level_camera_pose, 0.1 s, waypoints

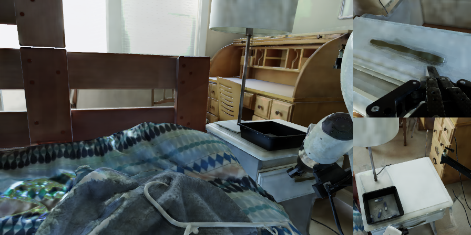R 434 369 740, 20 68 70, -89 43 -17, 0. Camera 359, 1 25 97, 100 -4 0
R608592435520568570411543483000

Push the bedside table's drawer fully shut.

R606593438519568571412544482000
